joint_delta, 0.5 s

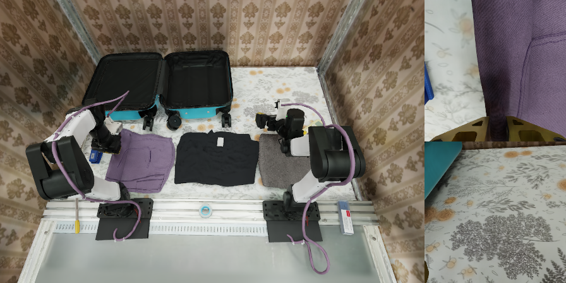R joints -1 90 22 44 -13 2, 383 -259 91, 89 24 -39, 21 -97 -13, 93. L joints 13 79 50 -59 -4 20, 207 378 76, 0 7 -100, -6 -100 -7, 9. Camera -189 -40 855, 50 3 -87, 2 -100 -2

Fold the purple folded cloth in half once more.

L140491617292362113491
